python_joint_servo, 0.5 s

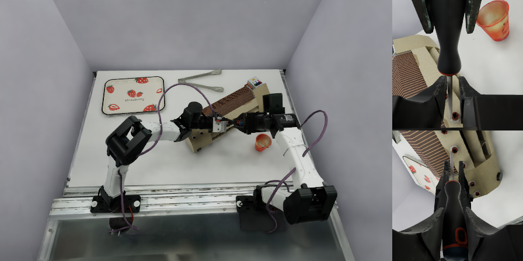R joints 5 66 62 -52 -15 92, 282 -199 212, 50 31 -81, -84 -5 -54, 26. L joints -48 118 71 35 36 39, 322 -172 147, 9 -98 -15, -85 0 -52, 13. Camera -189 -6 958, 50 -3 -86, -1 -100 3
right.servo_j([0.093, 1.146, 1.078, -0.916, -0.269, 1.598])
right.gripper.move(0.026)
left.servo_j([-0.837, 2.054, 1.238, 0.616, 0.636, 0.685])
left.gripper.move(0.013)

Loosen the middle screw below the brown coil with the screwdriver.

right.servo_j([0.085, 1.133, 1.092, -0.955, -0.276, 1.584])
right.gripper.move(0.000)
left.servo_j([-0.839, 2.054, 1.242, 0.604, 0.639, 0.684])
left.gripper.move(0.012)
